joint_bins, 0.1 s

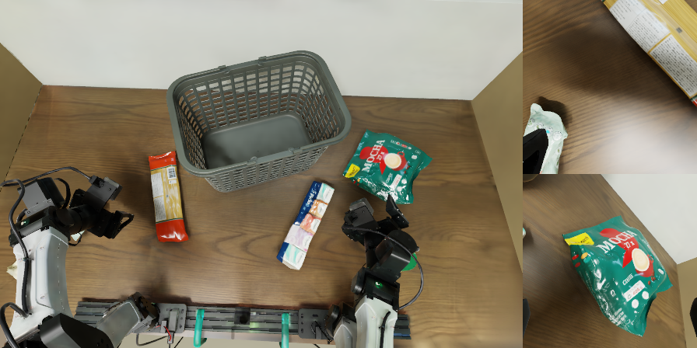R joints -23 50 15 11 -13 -55, 290 -332 152, 90 -15 -40, 20 -68 70, 105. L joints 34 74 52 -48 20 58, 262 356 138, 46 -9 -88, -42 -90 -13, 96. Camera 70 -45 893, 38 1 -93, 4 -100 0

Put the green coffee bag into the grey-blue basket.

125 134 132 125 129 115 253 128 142 142 118 118 133 231
